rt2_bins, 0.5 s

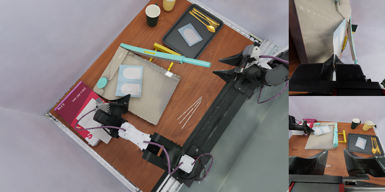R 197 -90 288, 96 17 -21, 17 -98 -1, 56. L 464 232 78, 48 -75 -45, 25 -38 89, 1. Camera 268 330 954, 14 -18 -97, -78 -62 0

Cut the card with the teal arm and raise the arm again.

0 128 128 128 128 128 128 94 128 128 125 131 129 127 255
